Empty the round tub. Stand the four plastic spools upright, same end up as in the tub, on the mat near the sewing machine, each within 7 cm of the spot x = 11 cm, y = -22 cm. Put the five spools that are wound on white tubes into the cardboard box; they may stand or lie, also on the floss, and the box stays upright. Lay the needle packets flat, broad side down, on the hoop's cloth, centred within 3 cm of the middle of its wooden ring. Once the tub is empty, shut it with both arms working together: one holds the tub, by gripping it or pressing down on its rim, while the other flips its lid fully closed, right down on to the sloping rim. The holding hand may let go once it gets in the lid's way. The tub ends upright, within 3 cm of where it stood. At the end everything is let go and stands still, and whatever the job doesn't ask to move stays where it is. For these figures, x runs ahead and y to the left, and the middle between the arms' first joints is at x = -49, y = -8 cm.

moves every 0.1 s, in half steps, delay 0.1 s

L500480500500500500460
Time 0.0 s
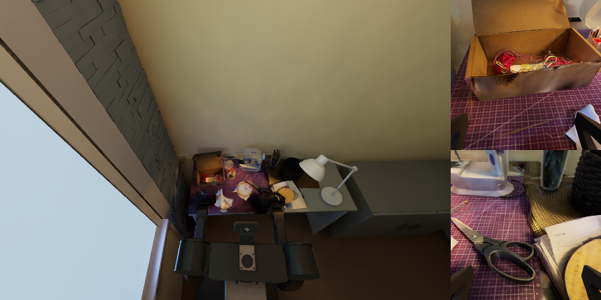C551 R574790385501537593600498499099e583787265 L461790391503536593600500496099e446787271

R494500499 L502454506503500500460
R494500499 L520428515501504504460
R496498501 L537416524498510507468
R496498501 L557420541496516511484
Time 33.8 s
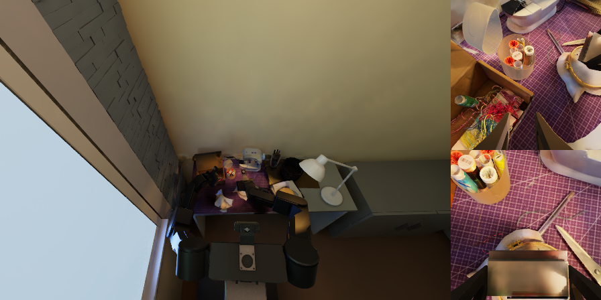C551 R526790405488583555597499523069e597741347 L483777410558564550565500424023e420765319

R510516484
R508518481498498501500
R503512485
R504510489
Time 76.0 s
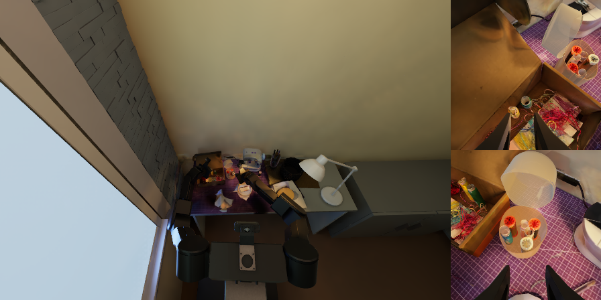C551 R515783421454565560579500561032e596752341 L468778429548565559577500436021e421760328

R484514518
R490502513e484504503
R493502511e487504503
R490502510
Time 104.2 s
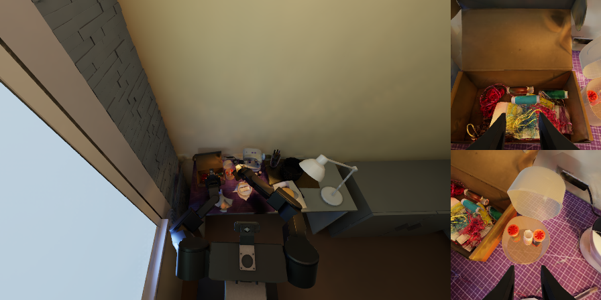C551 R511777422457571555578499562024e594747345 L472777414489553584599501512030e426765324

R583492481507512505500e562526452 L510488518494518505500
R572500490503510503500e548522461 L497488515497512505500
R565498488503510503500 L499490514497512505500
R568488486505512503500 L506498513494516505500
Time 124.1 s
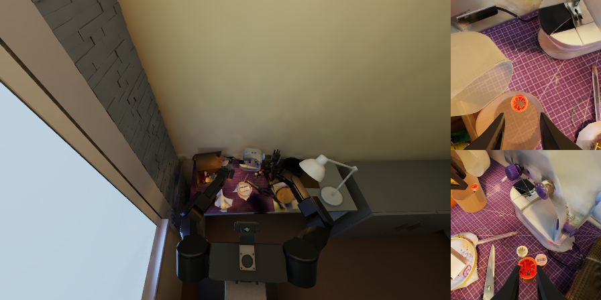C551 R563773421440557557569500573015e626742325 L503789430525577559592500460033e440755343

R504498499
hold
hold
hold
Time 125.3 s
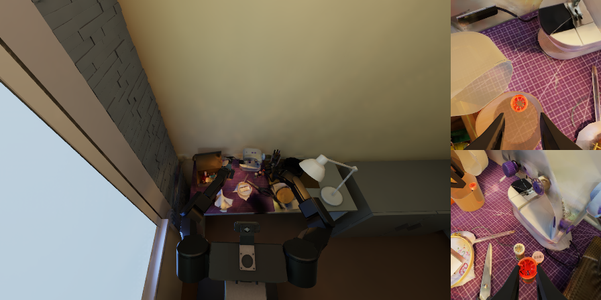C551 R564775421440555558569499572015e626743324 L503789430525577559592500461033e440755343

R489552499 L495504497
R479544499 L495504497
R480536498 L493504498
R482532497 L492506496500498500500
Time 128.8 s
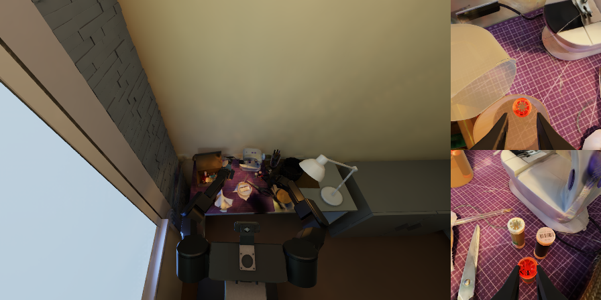C551 R563794421441557557569500572015e621747326 L503792431524577560593500462026e441756343

hold
L501504502500500500495
L501508502500500500495
L501512504
R500502500 L502512506
L501512504
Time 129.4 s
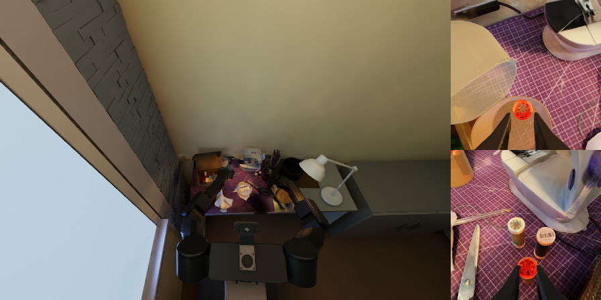C551 R563794421441557557569500572015e621747326 L503794432524576560593500462021e442756343

L501514504
L501514504
L500512503
L501506502
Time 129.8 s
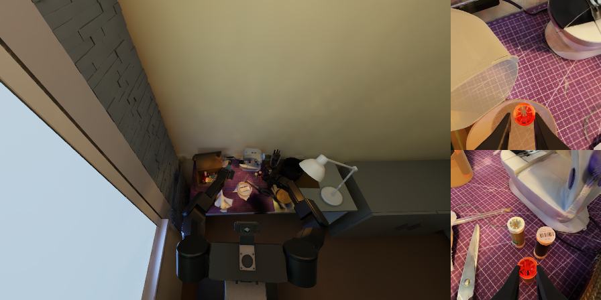C551 R563794421441557557569500572015e621747326 L503796433524577559593500463021e443756344

R500500500500500500516 L503502500500500500495
R500500500500500500516 L503500500500500500495
R500500500500500500510 L504500499500502500495
L503500500500502500495
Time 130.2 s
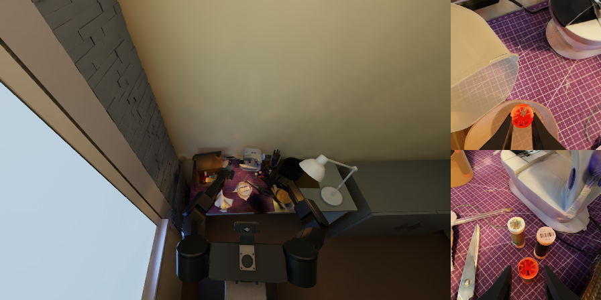C551 R563794421441557557569500572030e621747326 L503796433524577559593500462016e443756344

L501500502500500500495
L498498501500500500495
L500498500500500500508
hold
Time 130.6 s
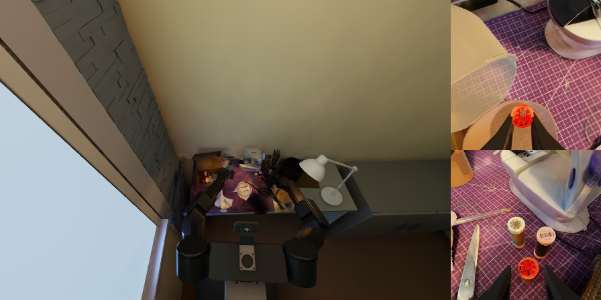C551 R563794421441557557569500572030e621747326 L503796433524577559593500462016e443756344

hold
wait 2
R503488497 L494482502
R505476493 L487464503
R512460490 L487448503
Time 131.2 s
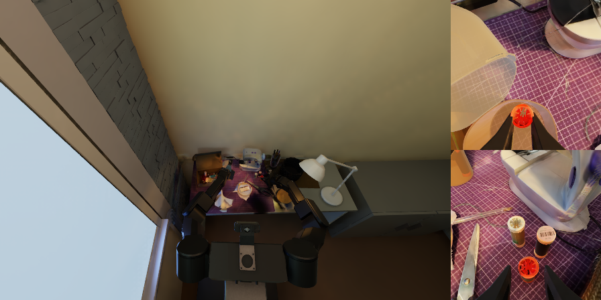C551 R562794420440558556569501573030e622747325 L503796432524578558592500462016e443756344

R518448488 L494434505
R544434477504508499500 L489434506
R553426464504514499500 L482436507
R544438443504522499500 L478434505
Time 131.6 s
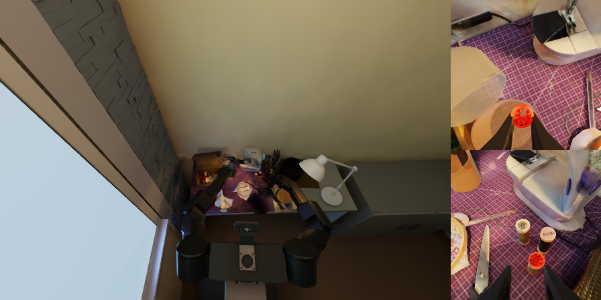C551 R567786415443558558572501569030e627747319 L506785432525578558592500461016e443753346

R533450437503530497500 L483430504
R506464451503512500500 L484448505
R498462463504506502500 L513468497
R519464476503518500500 L534488485
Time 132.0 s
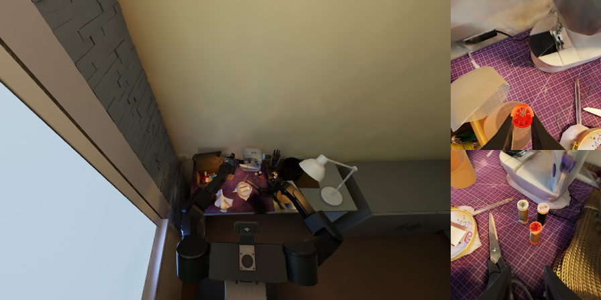C551 R571782407455560566583501556030e633748307 L506777432525577559593499462016e443751347

R522466461504518499500 L562490478503504500500
R518478468502510499500 L566490477502508499500
R512474480503506497500 L571492473502506496500e544518497
R518474488503510497500e506504479 L562496478e546518496
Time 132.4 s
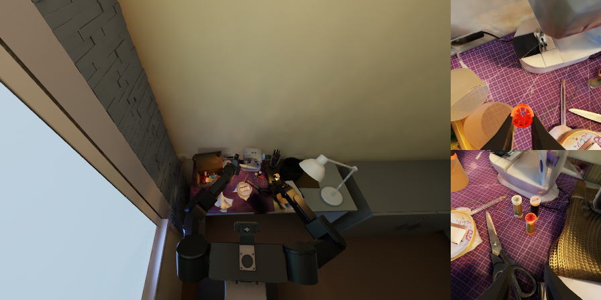C551 R573779401461560570588501548030e635749302 L515775429523577560592502461016e448752348

R517478483503508497500e507504477 L577500471499504496500
R513484487 L557504474
R507482496 L551510477
R513482503 L551512477
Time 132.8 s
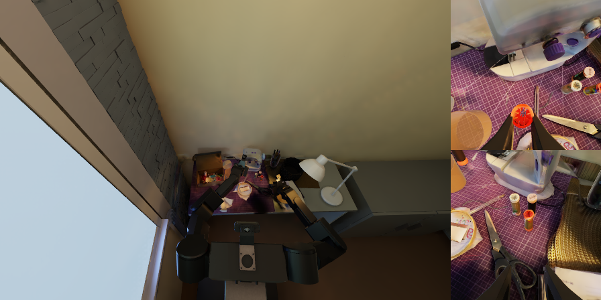C551 R573778398463560571589501545030e635750300 L526773426526575561592501461016e457753349

R514484504 L576512466497504500500
R513484503 L560512472497506500500
R514484504 L546516478
R513488503 L534518485
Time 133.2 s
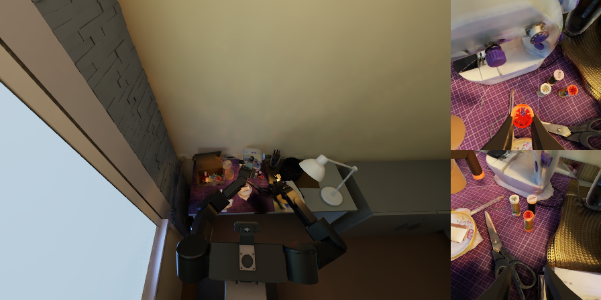C551 R574777399464560572589500545030e635750300 L538772422527575561591500459016e465753350

R507492502 L544518482
R501496502 L548510479
L531510485497502500500
L514512491e504494505
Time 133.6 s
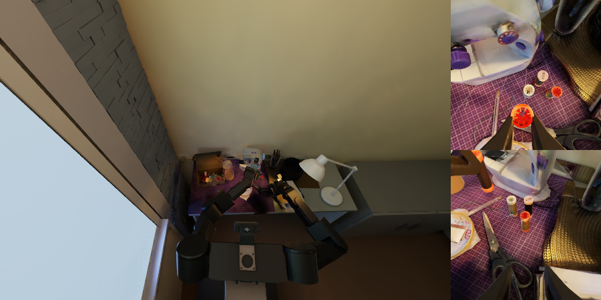C551 R575777399464559572589500545030e636750299 L546773419528576559591500458016e470753350

L511512494e502492506
L508510494
L507500499
L516496497
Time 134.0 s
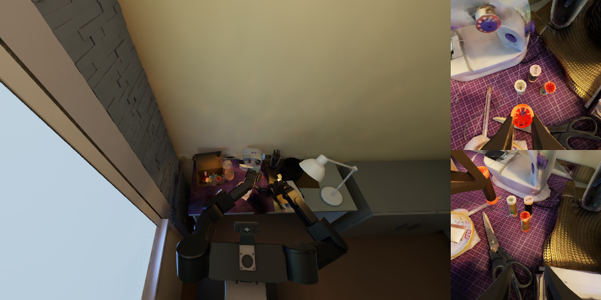C551 R575777399464559572589500545030e636750299 L548777417527577558591500458016e471753350

L520496496
L519496495
L510496500e502484512
L504496502e496484511
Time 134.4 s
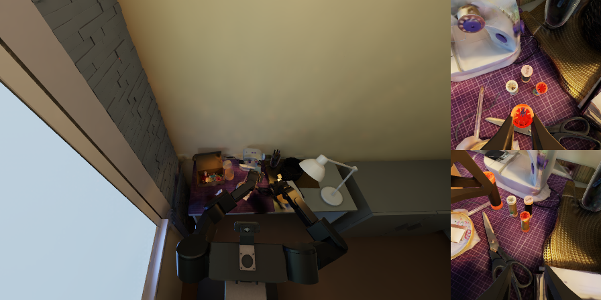C551 R575777399464559572589500545030e636750299 L552777416528577557591499458016e474752350

L495494507
L488500507
L488500507
L493502504
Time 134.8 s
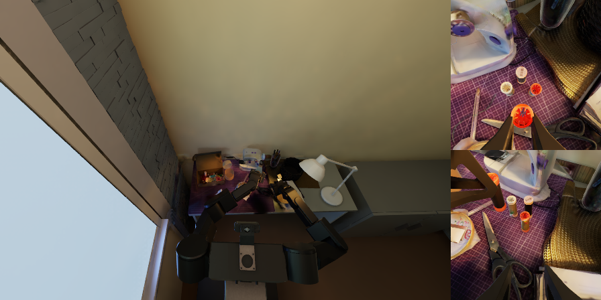C551 R575777399464559572589500545030e636750299 L553776416528577558590500457016e474751351

L496502501
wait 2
L500520500
L500538500
L497558497
L496570493
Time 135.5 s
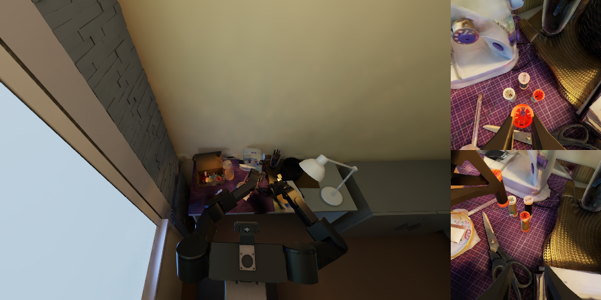C551 R575777399464559572589500545030e636750299 L553778418528574561590501457016e474751350

L496572488494500502500
L495558491
L499536493e498498501
L501532492e498496504
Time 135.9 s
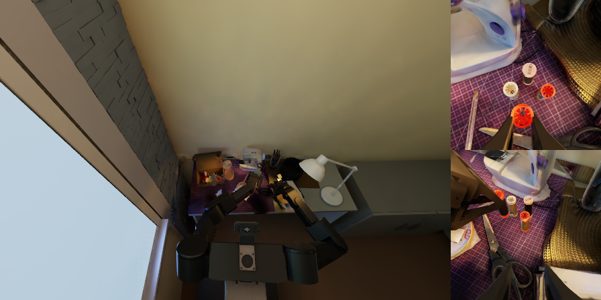C551 R575777399464559572589500545030e636750299 L552788417529575559591498458016e474754349

L499528496
L499528496
L497526497
L497522497
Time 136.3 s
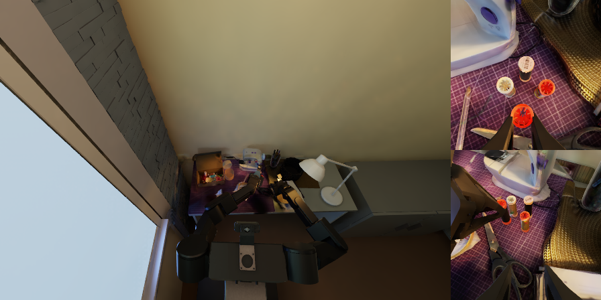C551 R575777399464559572589500545030e636750299 L552790417528575560591500458016e474754349

L498524494
L499526493
L498528491e500496503
L498526491e497496503
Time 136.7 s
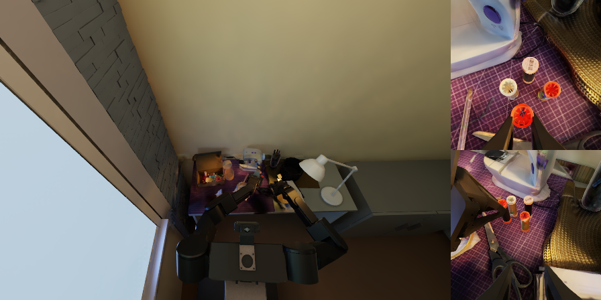C551 R575777399464559572589500545030e636750299 L553793417529575559591498458016e475754349

L499512496
L497508497
L497506497
L500504497
L500504497
L499504498
hold
L500504500
L500508500
L498508501
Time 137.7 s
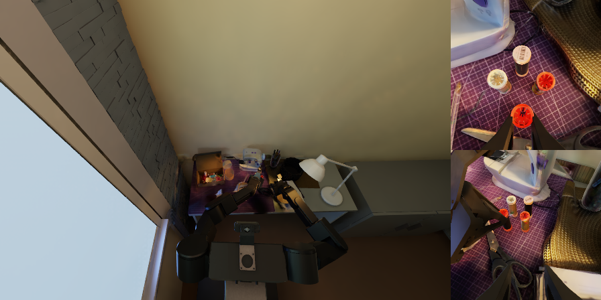C551 R575777399464559572589500545030e636750299 L553795416528576559590500457016e475754349

L498506501
hold
hold
L500502500500500500517e498490507
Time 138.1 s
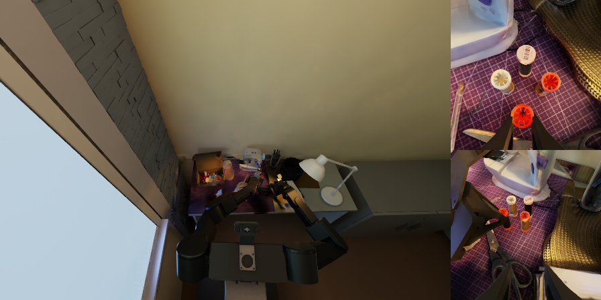C551 R575777399464559572589500545030e636750299 L553796417528576559591500458016e475754349

L502502499500502500517e498490507
L500502497500502503510
L494496505
L498496504
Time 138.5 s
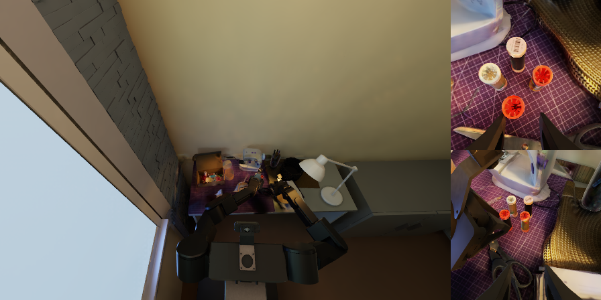C551 R575777399464559572589500545030e636750299 L554797415529576558590500456032e475754349

L498496504
L496484501
L493474495
L490460488
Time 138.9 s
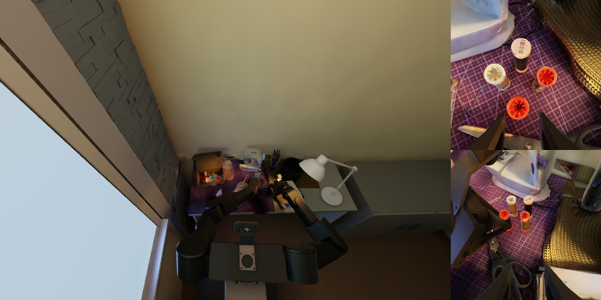C551 R575777399464559572589500545030e636750299 L553796415527577557591499458032e474753349

L490448482
R487500503501498502495 L476440489506504498495
R472500507503498503495 L461440496506504498495
R464504506503496503495 L451448504507502499495
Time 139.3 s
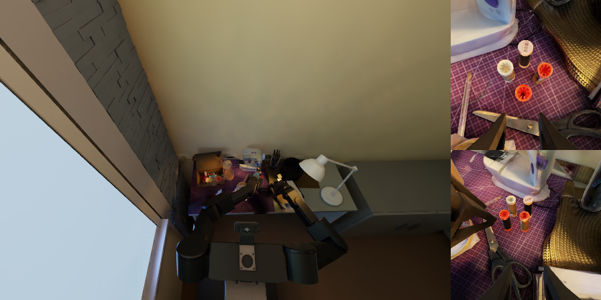C551 R575777399465559572590499545027e635750300 L549788413528577557591499458028e469752350

R442502511505492506495 L446460516506502498495
R426504517506490508495 L444468520505502496495
R419510517505490509495 L432472527503500497495
R444508510502494506495 L451482519502498499495
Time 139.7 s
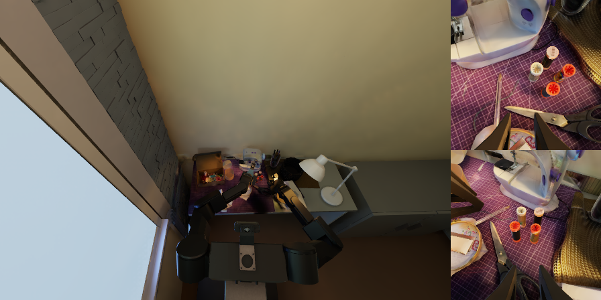C551 R565777402460554574588499548019e631753303 L536781417528575559590500457020e458750351

R445508511504494505495 L454478519503498497495
R434508517507492505495 L454476517503504497495
R413508520505488509500 L432472527506500498495
R434508510502490506500 L443480526504496499495
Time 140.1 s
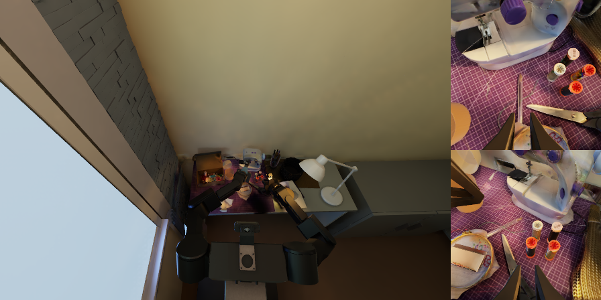C551 R555778404455550574585500552012e626757308 L526778421529574560590500457012e449749351

R443508513504494505500 L454480519502498499495
R434508517505492506500 L457476517502504496495
R411508518504490507500 L435470527
R434506510504492505500e456524523 L438480525
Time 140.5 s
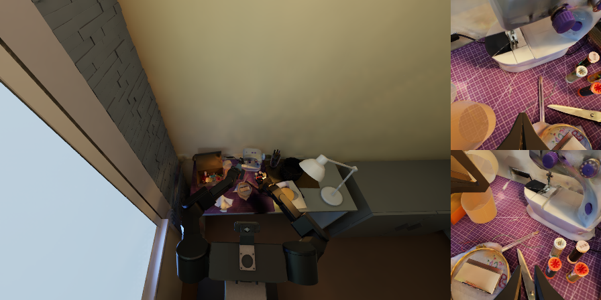C551 R545778408451546574583500555012e619760312 L517775425530574561590499456000e442747351

R439506511504492505500e458520519 L446480523504496499500
R436510516504494507500 L454478519
R420510519505492509500 L435476527503500497500
R439502514504492505500 L439480526e466494489
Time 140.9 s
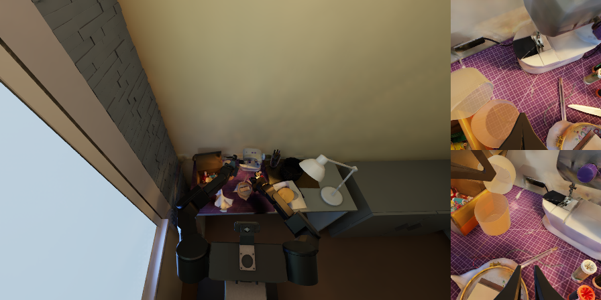C551 R534779411446541574581500559012e612763316 L507772429531572562590499455000e435744350

R439506511503492503500 L443482526e472494492
R433506516507492505500 L450486528502500499500
R413506517506488508500 L434488533502498499500
R433506506501490504500 L437490531502494499500
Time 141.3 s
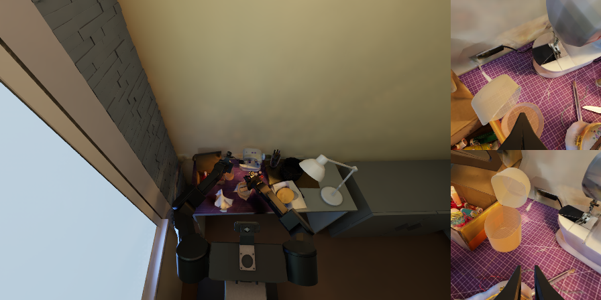C551 R526780413442536573578500562012e606765320 L500769433533571563589499454000e430742349

R445510511501494502500 L465498546500494500500
R438512519505494503500 L501508558
R426514519504492505500 L502508566
R433518516501492504500 L524510545
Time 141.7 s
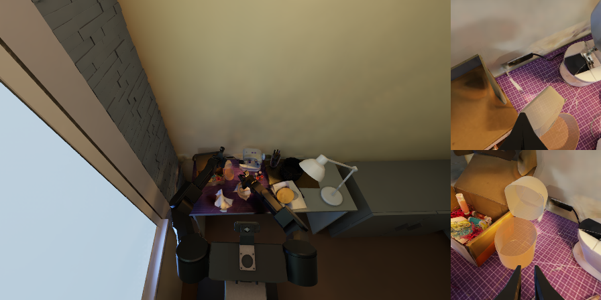C551 R515781417438532572575499566012e599765326 L490767445529570565591501458000e429737351

R456524518 L530516524
R471526521 L527518514
R469520515 L523510512
R468510508 L525504508
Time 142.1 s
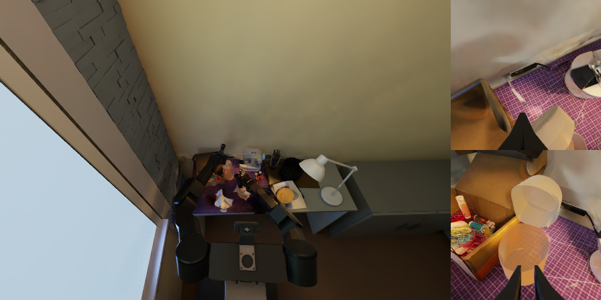C551 R511785421438532571575500566012e593765329 L491770450529570565591501459000e433735354

R470508504 L523502502
R471508506 L523502497
R471510506 L523502497
R471508506 L523500497
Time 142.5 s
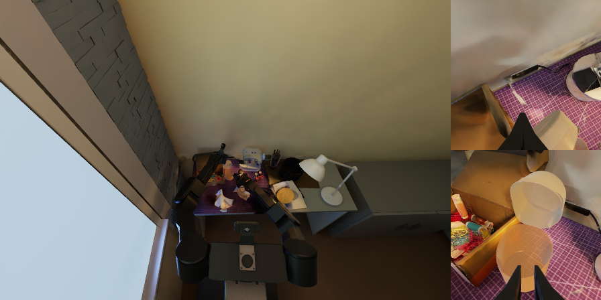C551 R509787423438532571575500566012e590764331 L492770451529570565591501459000e435735355

R470508504 L523500497
R473506504 L519498498
R474502500 L509498498
R477498498
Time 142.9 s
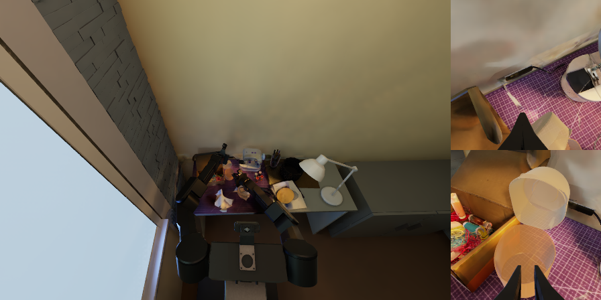C551 R508789424438532571575500566012e589764332 L494770450530570564591500458000e436735355

R479496496
R478496495
R479496496
R478496495
R482496497
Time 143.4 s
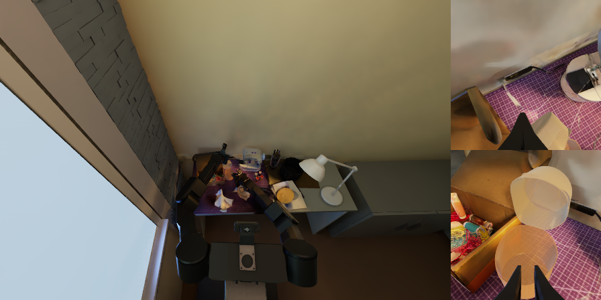C551 R506789424437532571575500566012e588764333 L494770450530570564591500458000e436735355

R492498499
hold
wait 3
R497508500
R495516504
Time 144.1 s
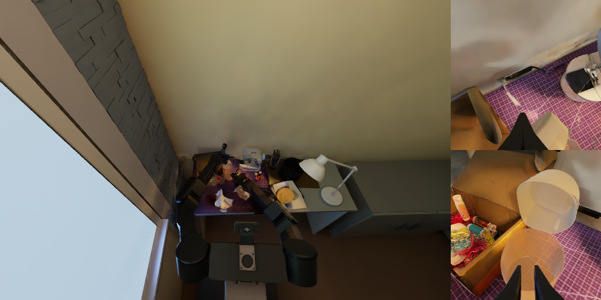C551 R505789424437531571574500567012e587764333 L494770450530570564591500458000e436735355

R497522503
R498522501
R500518500 L505516509
R500518500 L511532517
